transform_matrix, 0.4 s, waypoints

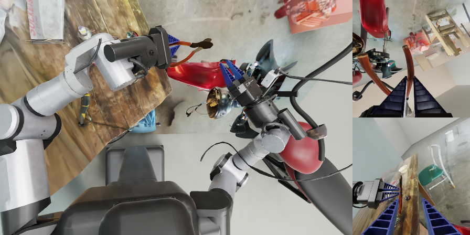R 459 -299 270, 83 53 -15, 40 -76 -51, 46. L 536 -150 203, 43 -67 -60, 90 27 35, 14. Camera 300 -5 810, -3 -23 -97, 0 -97 23
right matrix: 0.384 0.398 0.833 0.459 -0.366 -0.763 0.533 -0.299 0.847 -0.510 -0.147 0.270; gripper: 0.046
left matrix: 0.078 0.898 0.433 0.536 0.689 0.265 -0.674 -0.150 -0.721 0.350 -0.598 0.203; gripper: 0.014

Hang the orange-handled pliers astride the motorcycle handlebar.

right matrix: 0.418 0.439 0.796 0.464 -0.429 -0.676 0.599 -0.274 0.801 -0.592 -0.094 0.270; gripper: 0.045
left matrix: 0.081 0.895 0.438 0.537 0.682 0.271 -0.680 -0.154 -0.727 0.353 -0.588 0.207; gripper: 0.000
